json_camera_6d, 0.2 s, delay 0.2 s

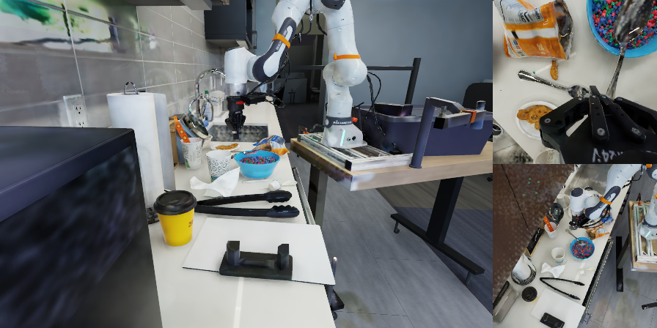R -43 -117 1106, 0 94 34, -51 29 -81, 0. Camera 380, 1 -94 -34
{"arm": {"position": [-0.043, -0.117, 1.106], "rotation": [0.862, 0.170, -0.478, -0.507, 0.292, -0.811], "gripper": 0.000}}

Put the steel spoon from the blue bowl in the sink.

{"arm": {"position": [-0.043, -0.099, 1.062], "rotation": [0.850, 0.138, -0.508, -0.526, 0.284, -0.802], "gripper": 0.030}}
